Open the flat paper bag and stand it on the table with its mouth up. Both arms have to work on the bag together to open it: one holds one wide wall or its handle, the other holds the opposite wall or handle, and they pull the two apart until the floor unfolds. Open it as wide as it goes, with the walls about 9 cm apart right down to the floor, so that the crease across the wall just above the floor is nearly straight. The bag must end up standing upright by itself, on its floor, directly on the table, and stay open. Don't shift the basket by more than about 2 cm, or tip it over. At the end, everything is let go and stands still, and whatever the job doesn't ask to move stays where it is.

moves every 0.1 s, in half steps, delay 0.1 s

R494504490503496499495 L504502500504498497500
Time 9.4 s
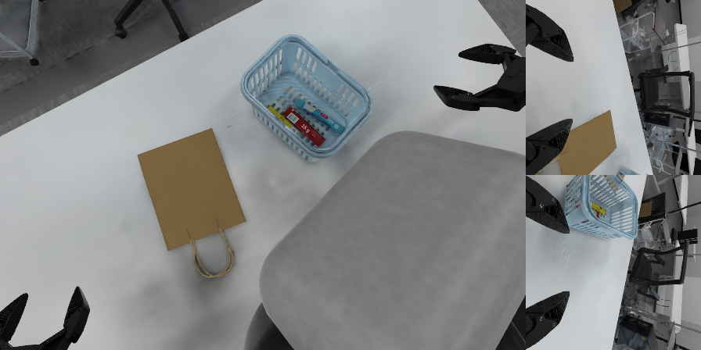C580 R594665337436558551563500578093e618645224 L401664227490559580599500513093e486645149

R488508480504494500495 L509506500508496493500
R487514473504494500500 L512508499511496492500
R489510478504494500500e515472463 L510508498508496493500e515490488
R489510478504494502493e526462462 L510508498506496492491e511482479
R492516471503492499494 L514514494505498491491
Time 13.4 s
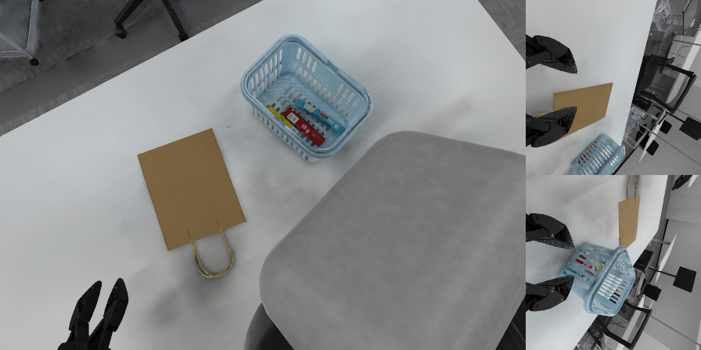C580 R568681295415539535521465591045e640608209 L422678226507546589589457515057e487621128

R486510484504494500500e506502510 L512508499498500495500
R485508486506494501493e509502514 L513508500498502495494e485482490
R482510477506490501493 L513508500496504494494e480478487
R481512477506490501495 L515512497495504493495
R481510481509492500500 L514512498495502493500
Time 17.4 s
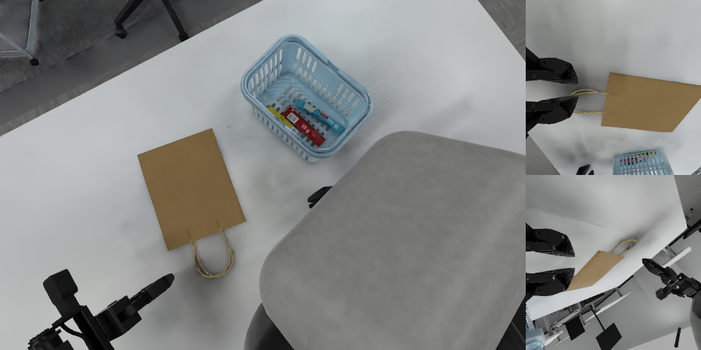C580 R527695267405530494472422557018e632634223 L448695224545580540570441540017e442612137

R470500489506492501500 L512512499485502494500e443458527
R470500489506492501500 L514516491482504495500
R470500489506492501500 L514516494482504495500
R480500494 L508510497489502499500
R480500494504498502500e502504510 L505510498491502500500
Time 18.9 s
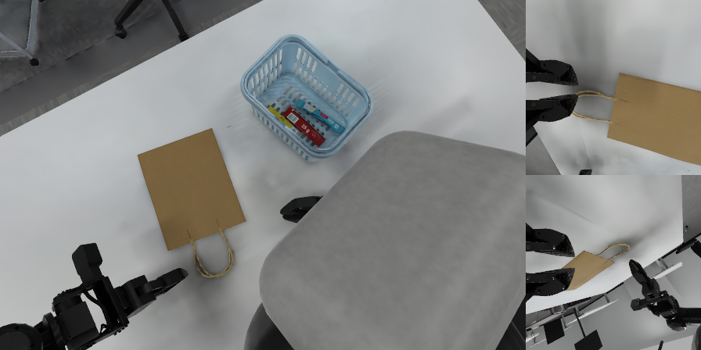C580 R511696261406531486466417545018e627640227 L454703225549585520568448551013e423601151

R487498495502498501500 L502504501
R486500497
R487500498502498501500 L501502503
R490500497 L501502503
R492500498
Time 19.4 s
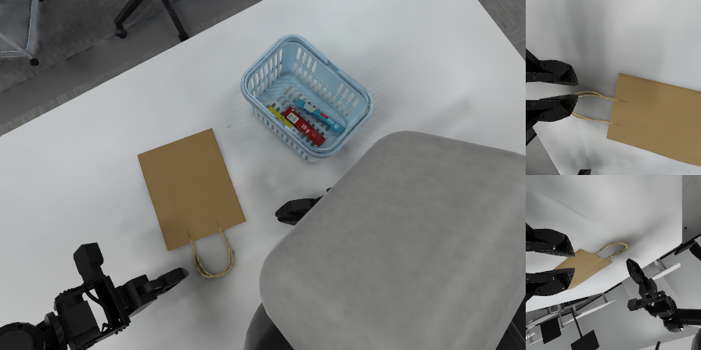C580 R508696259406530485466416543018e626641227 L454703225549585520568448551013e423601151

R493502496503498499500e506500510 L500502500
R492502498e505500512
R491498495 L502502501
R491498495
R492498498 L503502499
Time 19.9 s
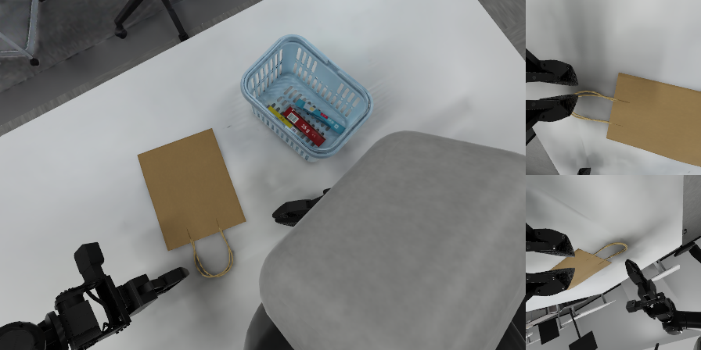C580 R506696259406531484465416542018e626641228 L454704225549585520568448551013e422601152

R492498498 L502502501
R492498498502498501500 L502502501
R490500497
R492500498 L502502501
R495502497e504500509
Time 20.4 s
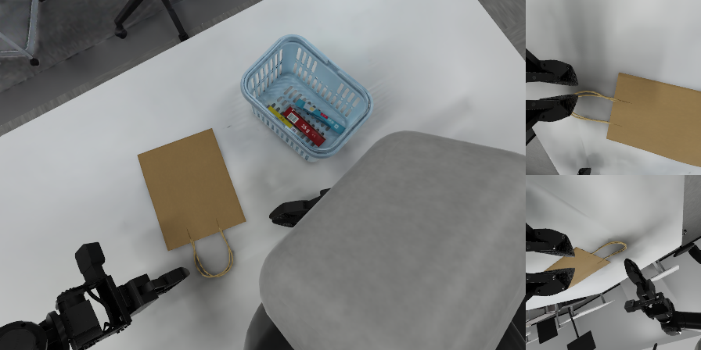C580 R505696258406531484465416541018e626642229 L455704225549585520568448551013e422601152

R496502498e506500510
hold
hold
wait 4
L502504501
L504506502
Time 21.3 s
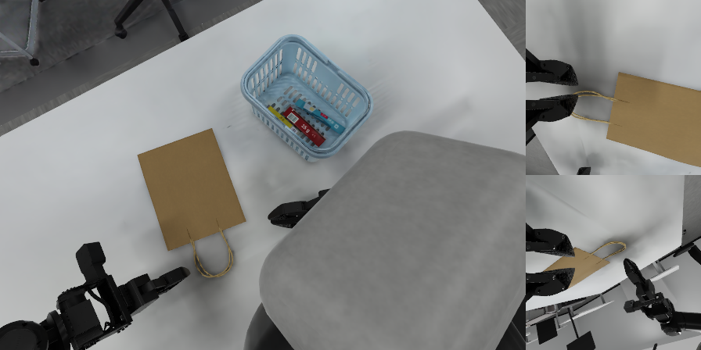C580 R504696258406531484465416541018e626642230 L455704225549585520568448551013e422600152

L504506502
L504506502
L504506502
L504504502501502498500
L504504502
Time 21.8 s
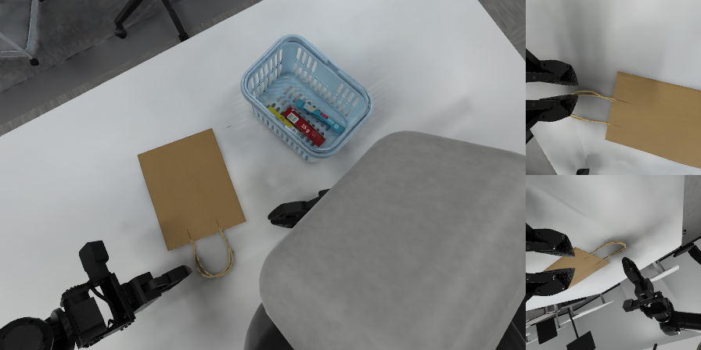C580 R504696258406531484465416541018e626642230 L456706226549584521568448551013e421600154

L499506502
L500508500
L502508501
L502506501
L502504501
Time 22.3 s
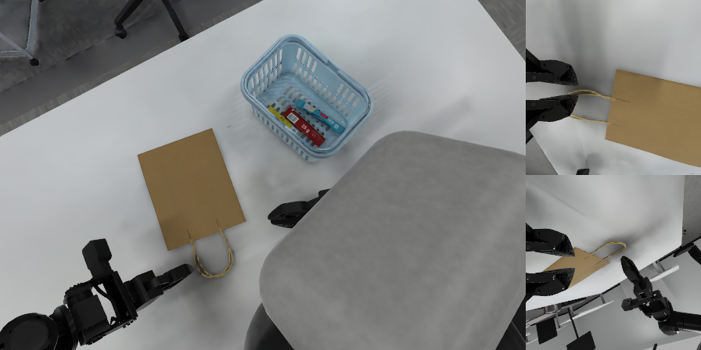C580 R504696258406531484465416541018e626642230 L457707227550584521568447550013e419599156

L502504501
L504506502
L504506502
L504506502501500498500
L504506502
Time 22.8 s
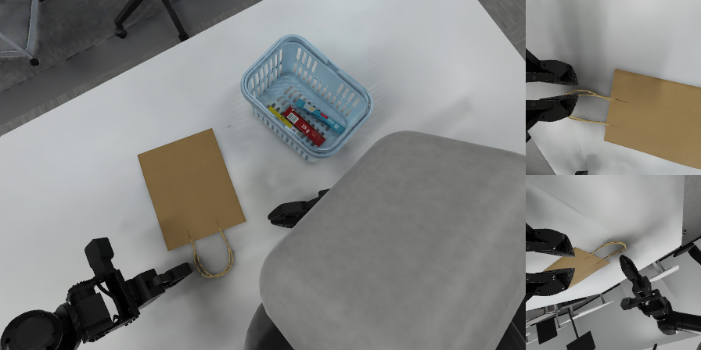C580 R504696258406531484465416541018e626642230 L457708228550584521568447550013e418597158

L502506501
L500506500
L503506499
L504506500
L504506500
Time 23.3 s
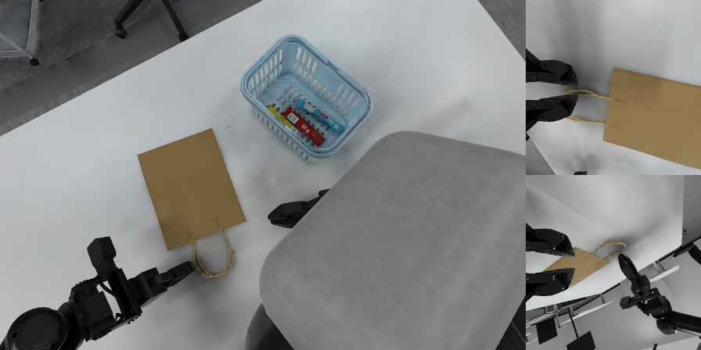C580 R504696258406531484465416541018e626642230 L458710228550584521568447550013e416596161

L504504497
L504504497
L504506500
L505506498
L507506495
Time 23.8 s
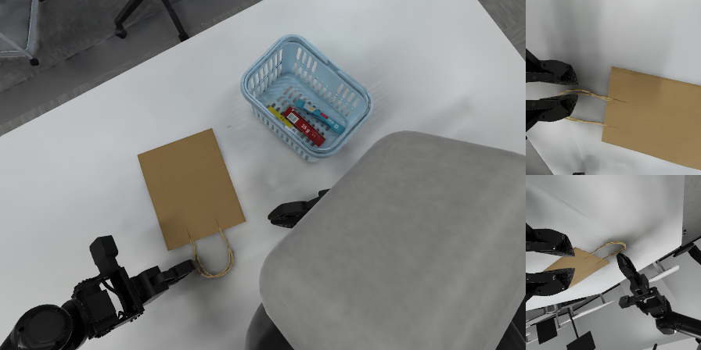C580 R504696258406531484465416541018e626642230 L458711229550584522568446550013e414593164

L506504496
L504506497
L505506498
L506506496
L505506498
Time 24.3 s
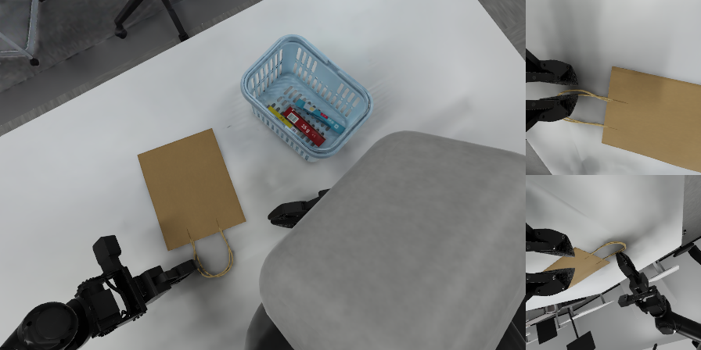C580 R504696258406531484465416541018e626642230 L459712229550584521568447550013e412591169

L500500500
L500500500
hold
hold
hold
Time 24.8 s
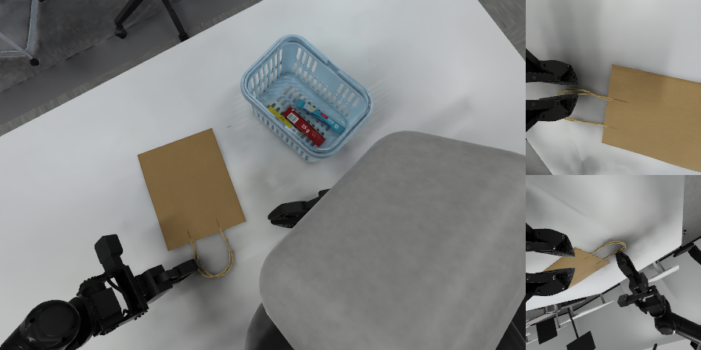C580 R504696258406531484465416541018e626642230 L460712229550584521568447550013e411590170

hold
L500500500501500498488
L500500500501500498488
L496502498500500500493
hold
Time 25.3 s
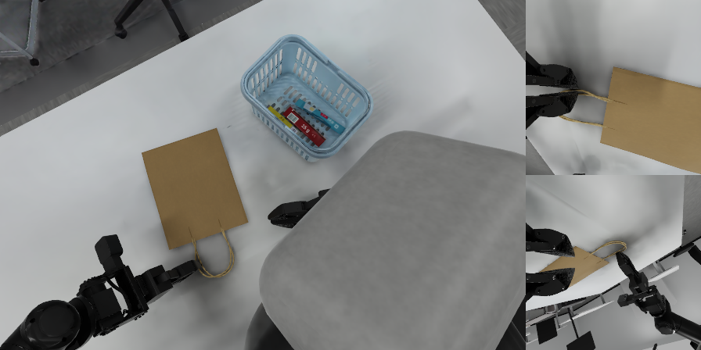C580 R504696258406531484465416541018e626642230 L460712229551583521568446550003e411590171

hold
hold
R488500496503498499500 L498494504497500501498
R477500493 L497490505495500502498
R469496491502496501500 L497488510494500499498
R471496490 L501488507494500499498
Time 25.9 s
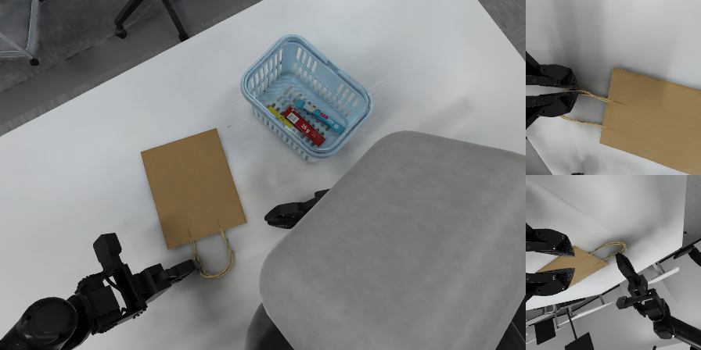C580 R501696257407532483464415539018e625643230 L459711230551584519568448552003e411589172

R472498493502498501500 L494486508489502499498
R471502490503498499500 L494482512488502496498
R471500490503496499500e491510513 L486484518488502496498
R480498492e500506518 L493490510490500497498
R480498492 L489490512490502497498
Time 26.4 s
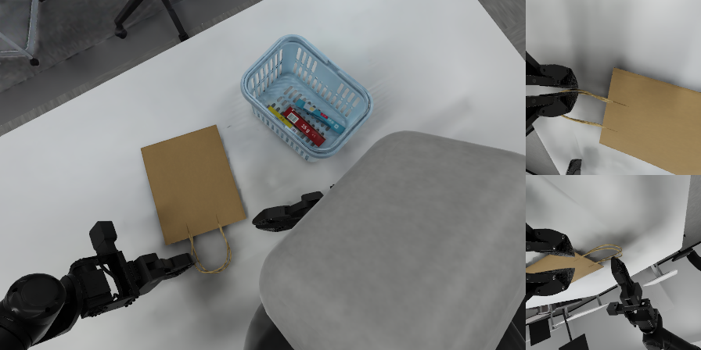C580 R495696255407532481463415537018e621646231 L458707232553584512566450556003e408584183

R474498489502498501500 L491484513485502494498
R470498489504496502500 L485482520485500494498
R481500493 L491490513492500498498
R487502495 L492490512492502498498
R488502494e501504516 L493486514487500495498
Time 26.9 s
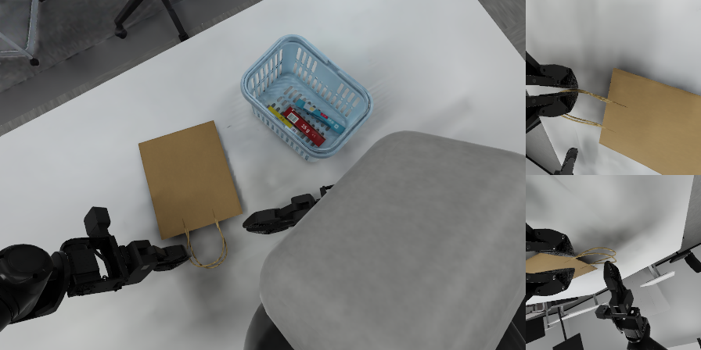C580 R489695253407532480463413534018e618648232 L456704235557582503564454561003e408581195

R485502494e502504519 L487486520487500495498
R486498493502496501500 L488490514490502497498
R486498493 L491490513490502497498
R488502496 L494490512490500497498
R491502495 L492492512492500498498
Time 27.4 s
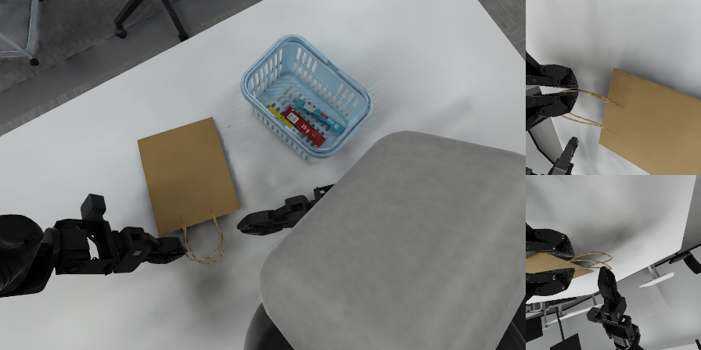C580 R486695252407532479463413533018e618649235 L455700239560580494563458566003e409579206

R492502498 L493492510493500496498
R493504496e502502514 L495492511493500496498
R491502495501498498500e503502515 L495494511494500499498
R496500494 L497498505
R496498498 L495498504496500498498
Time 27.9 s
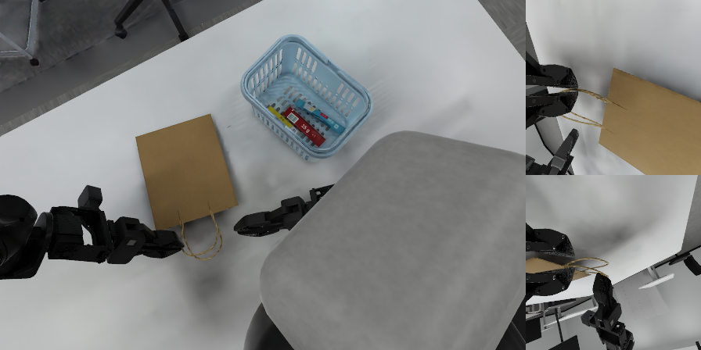C580 R484696251408533479462413532018e617650236 L453698241562578490562460568003e410579213

R496500500 L498496504
R496500500 L496496507496500498498
L499494506495500497498
R498502499 L496496507
R496502498 L497496505496500500498
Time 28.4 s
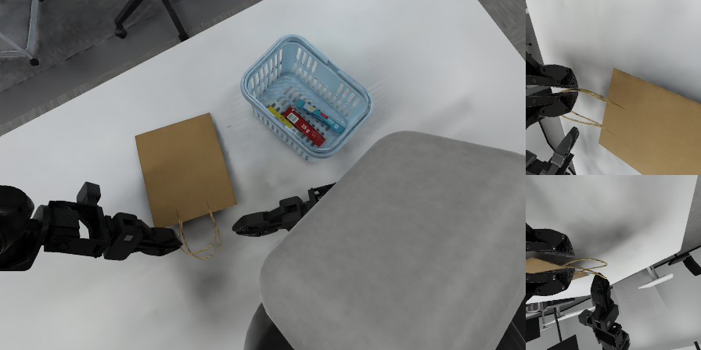C580 R483696251408532479462413532018e617650237 L452697242563577487561462569003e411580217

Re505500512 L497496505
Re506500514 L497498505496502498498
R499500497 L498498504
R496498498 L499498506498500499498
R496498500 L500496504496498498498e509496522
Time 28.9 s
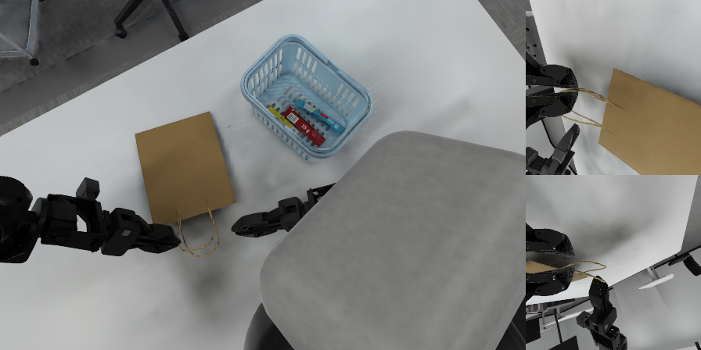C580 R483696251408533479462413532018e617650238 L452696244564576485561463570003e412580221

R496500500 L498496504e511496526
R495500497 L495498502496502500498
R495502497502498501500 L495498504
R496502498 L498500504
hold
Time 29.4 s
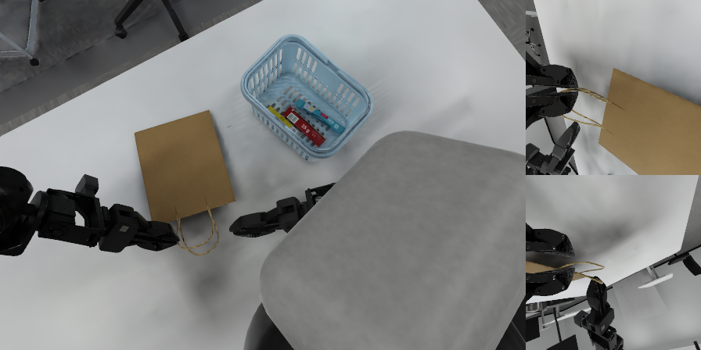C580 R482696251408532478462413531018e616651238 L451695245564575483561464571003e414580225

hold
hold
R492504494501502498500
R485506490501504498500
R481502488500506500500
R490500493
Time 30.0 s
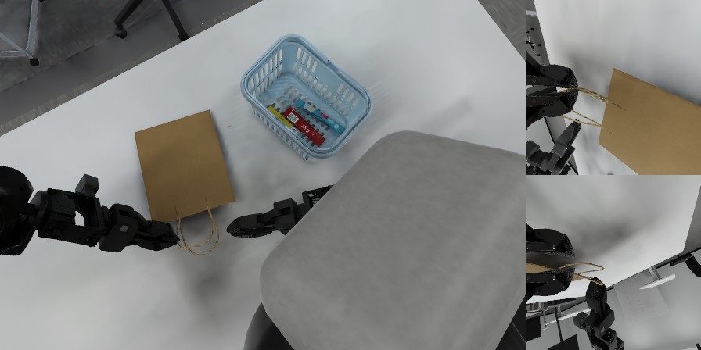C580 R479697250408533481462413531018e615651237 L451695245564575483561464571003e414580225

R491500491498504499500
R490502493e502500501
R488500489501504498500e503500504
R488502492
R488498492
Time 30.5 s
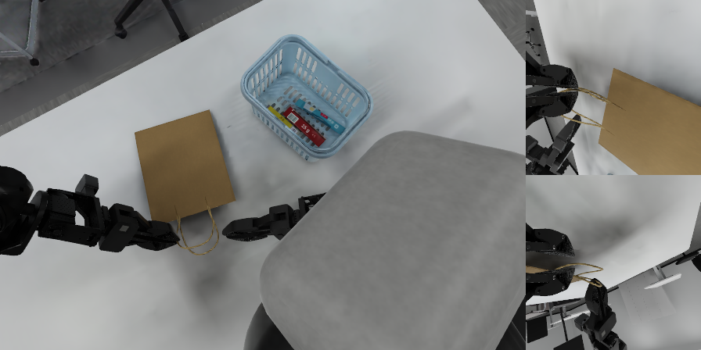C580 R477697249407534484462413532018e614651236 L451695245564575483561464571003e414580225

R490500497
R491504500
R491504500
R493504501e502502514
R493504501e502502517
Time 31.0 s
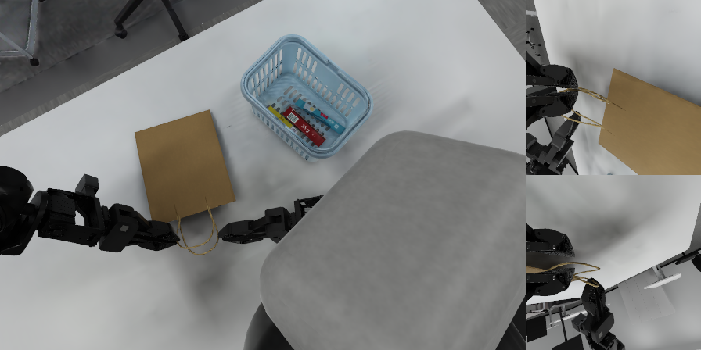C580 R475698248407534484463413532018e613652236 L451695245564575483561464571003e414580225

R495504497
R493502496
R492502498
R491502500
R493504501
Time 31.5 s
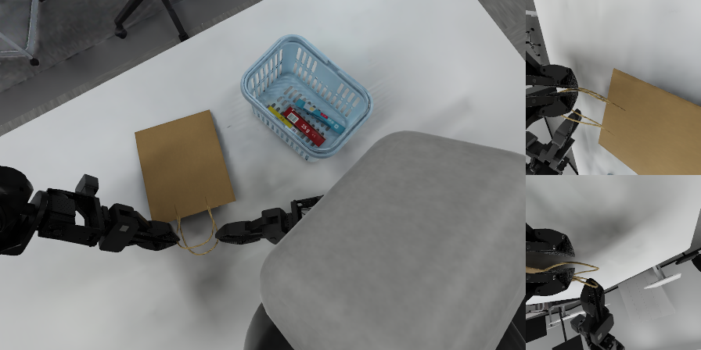C580 R473698247407534484463413532018e612652238 L451695245564575483561464571003e414580225

R493504501e501502516
R492504498e502502517
R495504497
R499502497500502500483
R500502500500502500483
